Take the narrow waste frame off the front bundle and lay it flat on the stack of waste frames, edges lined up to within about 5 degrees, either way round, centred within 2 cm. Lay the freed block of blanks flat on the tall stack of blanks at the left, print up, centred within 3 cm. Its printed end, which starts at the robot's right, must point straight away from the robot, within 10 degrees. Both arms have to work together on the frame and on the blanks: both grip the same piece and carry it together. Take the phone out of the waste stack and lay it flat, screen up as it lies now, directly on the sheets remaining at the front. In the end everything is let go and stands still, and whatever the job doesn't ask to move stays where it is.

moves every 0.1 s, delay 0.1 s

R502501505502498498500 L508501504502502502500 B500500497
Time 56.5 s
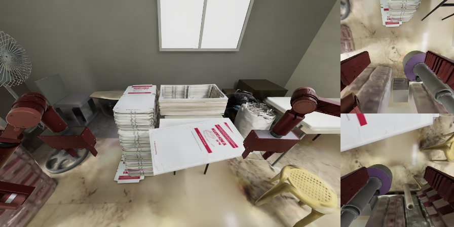C536 R601624332498600509600503497092e676543271 L402621334502599511600498499092e348608291 E500534

R505501510505496497500 L515501509504504504500
R510504524509491493500 L532504519508508508500e509481521
R514506537512488490500 L547506527512511511500e519476531
R517507551515485488500 L562507530514513514500
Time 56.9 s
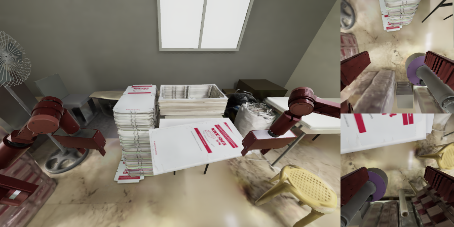C536 R605625342506597523599492509092e675543273 L414624341493598521599510489092e355605298 E500534

R520509559517483486500 L574508531516515515500
R522509559519483486500 L577509520517516516500
R524509557519482486500 L577507509517516516500e566483536
R528509548518483485500e503501496 L569508495517517516500e564483528
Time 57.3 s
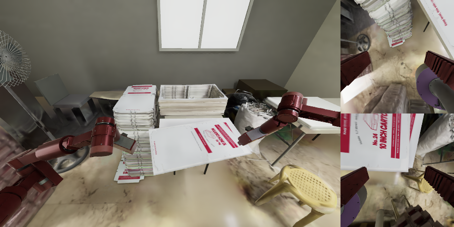C536 R614629368515584551589466530092e674544275 L446629349479586546589536472092e379600313 E500534

R529509540518483485500e506502490 L563508485517517516500
R533510529518482485500 L553507481517516516500
R538509522518483485500 L544509478516516517500
R539509508518483486500 L541508482517517516500
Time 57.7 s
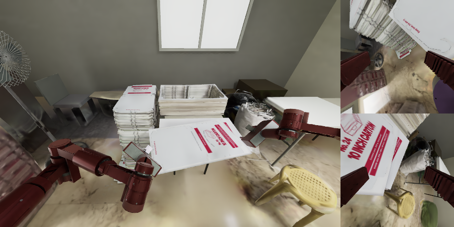C536 R628633382515563576569438537092e678547267 L469634340475566571569563465092e405595320 E500534

R539509496518483486500 L541508485517517516500
R534509482518483485500 L546508490517516516500e559483499
R525510472518482484500 L550507495517516515500e560483495
R513510461518483484500 L556506498517517515500
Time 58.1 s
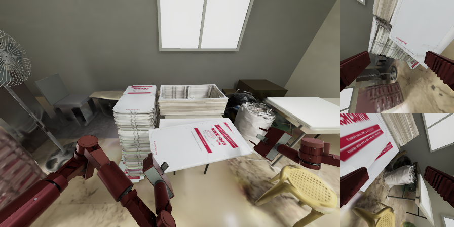C536 R640637376503537593543416532092e685554251 L488639335483541590543585469092e429591318 E500534

R501510453519482484500 L560508500517516516500
R490512453519481483500 L562507500517516516500
R482512455520479482500 L561507500517516516500
R487511469517482485500 L555505499515515514500e524523479
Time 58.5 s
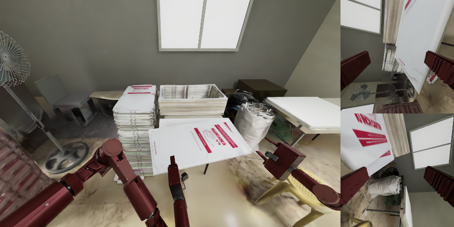C536 R637641358483511598515402514092e687559245 L514643336499515599514598486092e449591311 E500534

R494509484514486488500 L547504501513513511500e504538483
R500506495509491492500 L532504500509508507500
R504502503506494495500 L519502500506505504500
R503500502503497498500 L510499500504503502500e498509497
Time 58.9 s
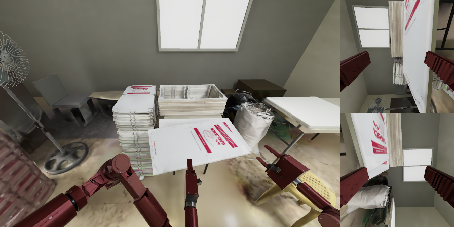C536 R636644354468501595501400501092e686562251 L528645336512502599501600498092e454599305 E500534

R502499501 L503497501e497505499
R502498501
R502498501 L500497501
R502499501 L500497501
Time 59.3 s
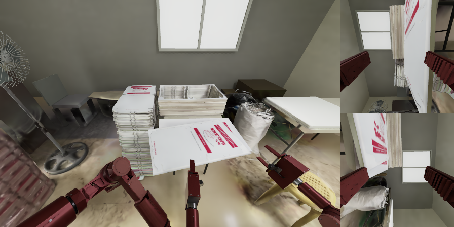C536 R636645355468500595501400500092e686563252 L529646335513501599500600499092e454601304 E500534

R502499501 L501497501
L500498501
hold
hold
hold
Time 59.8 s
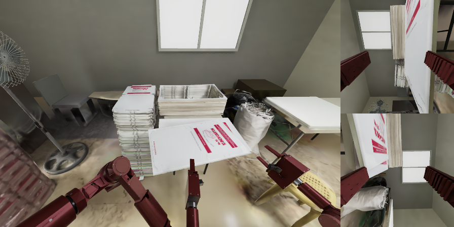C536 R636645355468500595501400500092e686564253 L529645335513501599500600499092e454602304 E500534

hold
R500505500500500500495 L500505501500500500495
R499511501500500500495 L500511501500500500495
R498522502500500500484 L500521502500500500484e490525492
R498531503500500500485 L500530503500500500484e487534488
R497536505500500500484 L499536504499500500484
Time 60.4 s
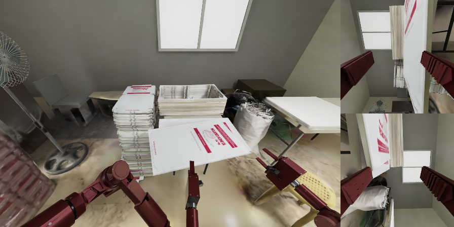C536 R636653355468500595500400500076e683569259 L529653336513500599500600500075e452608302 E500534

R495538507500500500484 L499538505499500500484
R493531510500500500484 L500527507500500500484e492524487
R494522514500500500484 L500518508500500500485e489522489
R492511518500500500486 L500510510500500500486
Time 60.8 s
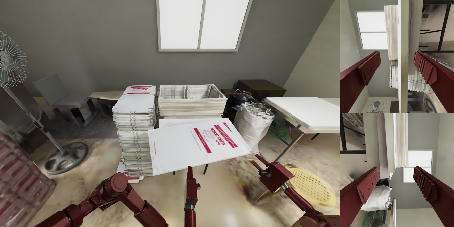C536 R634666360468500595500400500050e679579268 L529666340513500599500600500051e450617297 E500534

R491503521500500500492 L501504511500500500491
R492500522500499500493 L501500511500500500493
R493500521500499500494 L501500511500500500494e490509497
R494500515500500500495 L501500508500500500495e489513495
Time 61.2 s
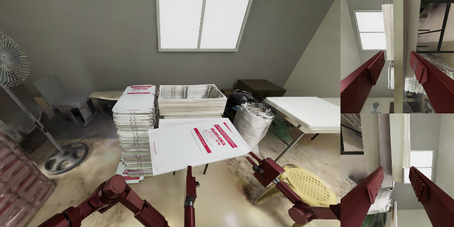C536 R631668368468500595500400500040e676582272 L530666345513500599500600500040e448619296 E500534

R495499511 L500500505
R498499506500500500484 L500500503500500500484
R500500502500500500492 L500500501500500500492
R500500500500500500484 L500500500500500500484
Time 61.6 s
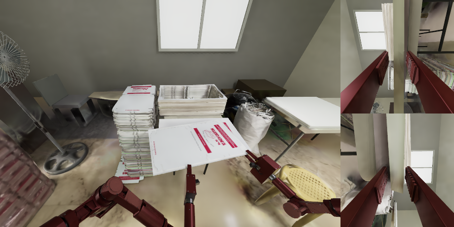C536 R630667371468500595500400500028e675582274 L530667345513501599500600499029e445621296 E500534

R500500500500500500492 L500500500500500500492
R500500500500500500488 L499499500500500500488
R500500500500500500492 L499499500500500500492
R500500500500500500489 L500500501500500500489
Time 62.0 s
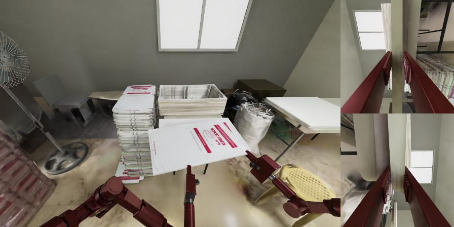C536 R630668371468500595500400500017e675582274 L530667345513502599500600498017e445621296 E500534

R500500500500500500493 L500500500500500500493
R500500500500500500493 L500499500500500500493
R500499500500500500493 L500500500500500500493
R500499500
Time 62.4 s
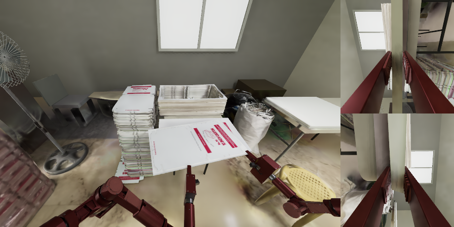C536 R630668371468500595500400500017e675582274 L530667345513502599500600498017e445621296 E500534

R500500501
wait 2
R500498500 L500497500
R500496500 L500496500
R500492500 L500492500
R500488500 L500488500e492505500
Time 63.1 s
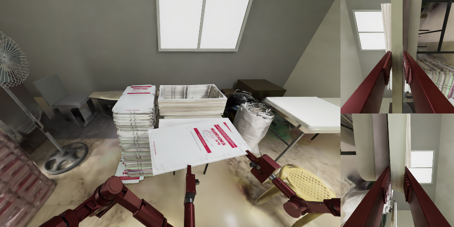C536 R630666371468501595500400501017e676580273 L530666345513502599500600498017e444621296 E500534

R500483501 L499483503e489504502
R501479502 L499481504
R502471505500502500490 L500472511500502500490
R503464507500503500490 L501465516500503500490
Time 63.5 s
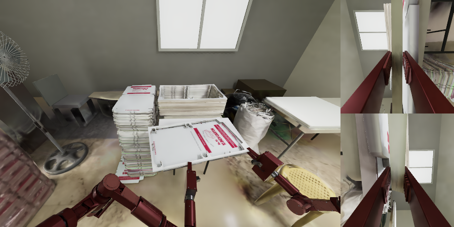C536 R631658372469502595500400502017e679574270 L530657347514502599500600498017e440619300 E500534

R505455509501504500490 L500457523501503500490e481482521
R506450511501505500490 L501452527501504500490e477479523
R504449513501505499490 L499451530500505500490
R503449515501505500490 L497451531500505500490
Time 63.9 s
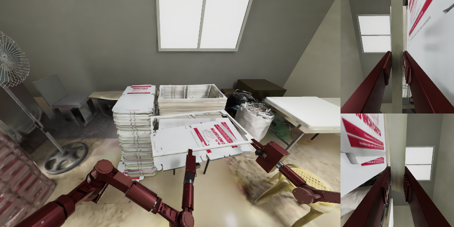C536 R632638376476501597501400502017e682563262 L531637358520502598499600498017e432610310 E500534

R494455520501504500490 L489456535501503499490
R486460524500503499490 L483461537501503499490
R477467530 L474469539
R469473535501501500490 L466473542500501500490
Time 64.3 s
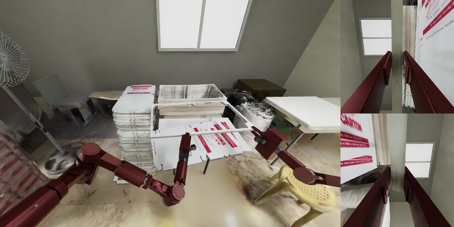C536 R627621387481501598500400501017e683558261 L525621374526501597500600499017e419598318 E500534

R467477535 L466477539
R467479533500501500490 L468479538500501500490
R475484525 L476484529
R481488518 L480489521
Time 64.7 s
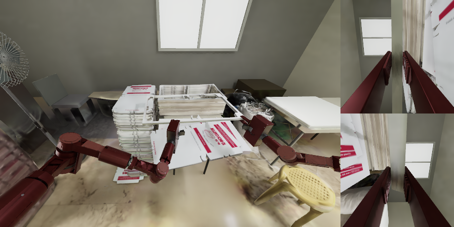C536 R614613401482501598500400501017e678556272 L511613389527502596500600498017e404590322 E500534

R489493509 L489494511
R496496503 L496497504
hold
hold
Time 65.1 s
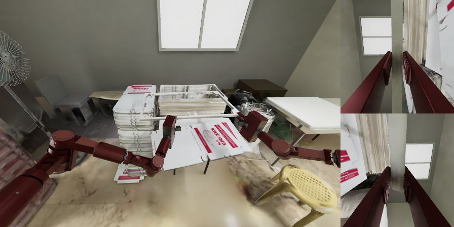C536 R612612403482501598500400501017e677556275 L509611392527502596500600498017e401588323 E500534

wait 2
B504497498
B508494496
B512491495
B514488494
B515487493
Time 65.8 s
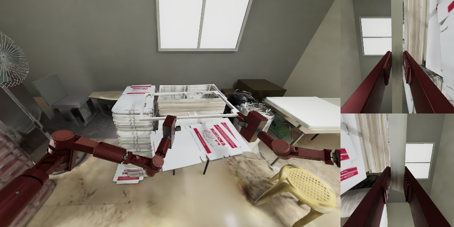C535 R612612408481501598500400501017e677556280 L509611396526502596500600498017e400588326 E500534

B515487493
B516487493
B516488492
B516488492
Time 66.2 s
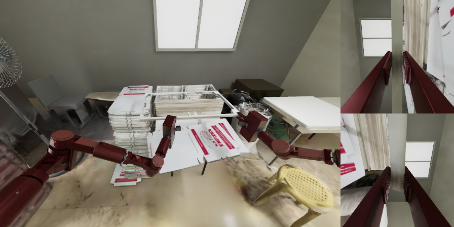C535 R612612404482501598500400501017e676556275 L510611393527502596500600498017e400588324 E500534

B516488492
B516487493
B516487493
B516487493
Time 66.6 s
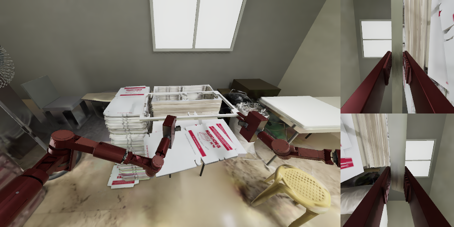C535 R610612409482501598500400501017e674556281 L507612397527502596500600498017e398588328 E500534

B516487493
B515487493
B515487493
B515487492
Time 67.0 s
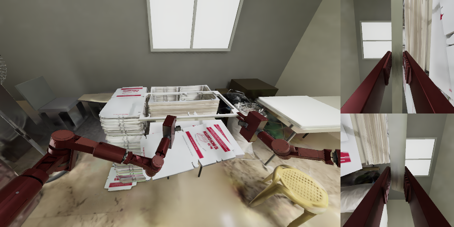C535 R614607406480501598500400501017e681551279 L511606392525502597500600498017e404583321 E500534

B516488492
B516488492
B516488493
B516487493
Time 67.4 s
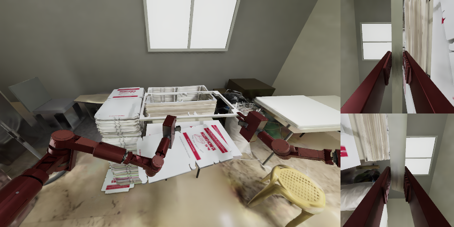C535 R611609405481501598500400501017e676553277 L508608393526502596500600498017e400585323 E500534

B516487493
B516487493
B516487493
B516488493
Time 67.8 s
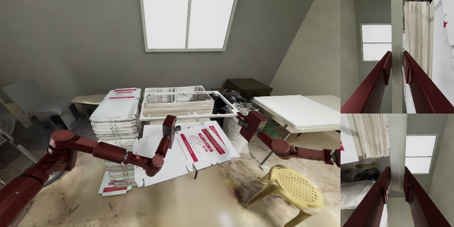C535 R607611409480501598500400501017e673555282 L504610396525502597500600498017e397587325 E500534

B516488492
B515488493
B515487492
B515487492
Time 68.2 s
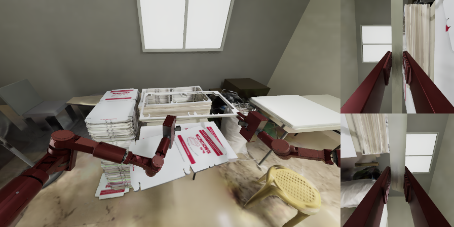C536 R612612403481501598500400501017e677556275 L509611391526502596500600498017e401588322 E500534

B516487492
B516487493
B512491495
B508494497
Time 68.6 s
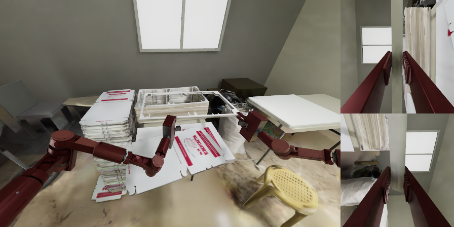C535 R613608406481501598500400501017e678552278 L510608393526502597500600498017e402584323 E500534

B505497498
hold
hold
hold
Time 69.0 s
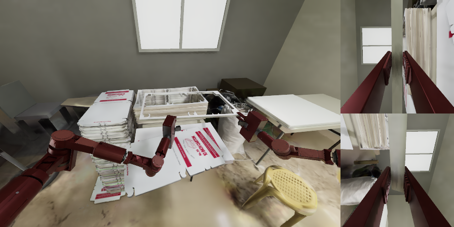C535 R611611403482501598500400501017e674556276 L508611392527502596500600498017e398587322 E500534

hold
R498500505 L498500505
R495501510 L495500510
R490501520 L491501520
R487502528 L487502528
R483502535 L483501534
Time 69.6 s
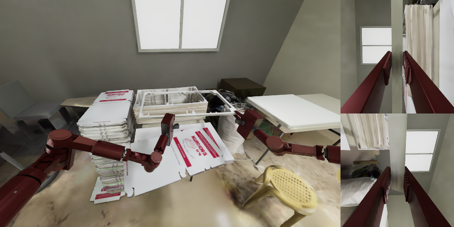C535 R607612411482501598500400501017e670557283 L504611400527502596500600498017e396586322 E500534

R480502540 L481501539
R478502542 L480502541
R478503542 L480502541
R478503542 L479501541
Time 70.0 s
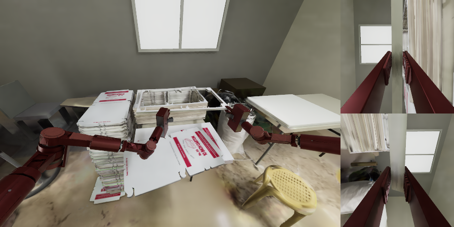C535 R598613429481501598500400501017e660560295 L496612417526502596500600498017e391584322 E500534

R478502541 L479501541
R477503541500499500490 L479502541501499500490
R478503542 L479502541
R477503541 L481502540
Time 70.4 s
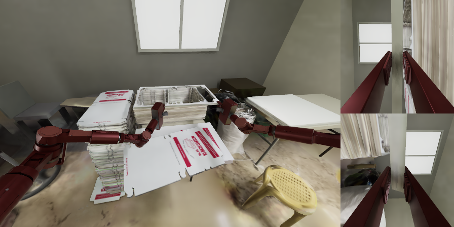C535 R590613448481501598499400501017e646565307 L487614435526501597501600499017e390583323 E500534

R477503541 L481502540
R478503540500499501490 L480501539
R477504539 L481502538
R481507532 L486505531499499500490
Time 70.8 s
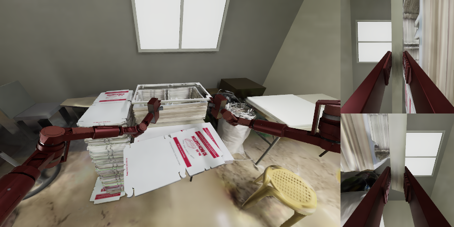C535 R581614466480501598500400501017e630572316 L478615453526501597501600499017e393583323 E500534

R484509524 L489507524
R490511514499499500490 L493509514
R494512507 L498511506
R498513503498500501490 L500513503499500500490
